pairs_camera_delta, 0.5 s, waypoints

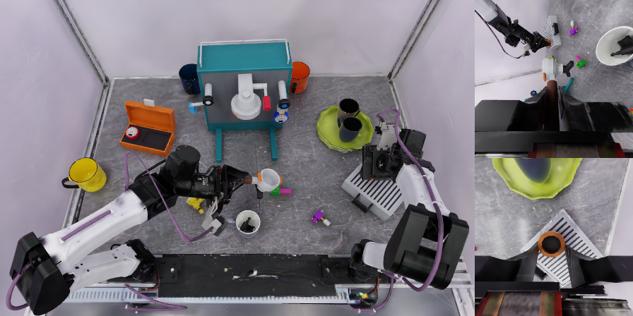R 416 41 972, 0 -10 100, 100 -2 0, 58. L 15 57 812, 92 16 36, -39 56 73, 22. Camera 952, -2 -49 -87

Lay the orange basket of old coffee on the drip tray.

R: position x=-1 y=+1 z=-2 rotation rx=-0.3 ry=-0.1 rz=+0.1 grip=+16 | L: rotation rx=-0.1 ry=-0.1 rz=+0.0 grip=-22
